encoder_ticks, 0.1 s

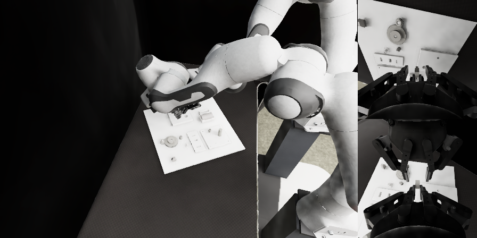R joints -27 28 46 -135 12 186 -91, 587 -36 117, 42 39 -82, 69 -73 0, 11. L joints -14 39 -4 -87 -16 115 -98, 617 -7 118, -25 -24 -94, 70 -72 0, 44. Camera 407 676 890, 18 -63 -75, -96 -27 0
1740,2370,2568,509,2184,4169,1011,11,1891,2492,2001,1062,1861,3353,933,44

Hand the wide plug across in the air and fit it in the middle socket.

1742,2377,2567,514,2182,4167,1009,0,1892,2493,2000,1063,1862,3352,933,44
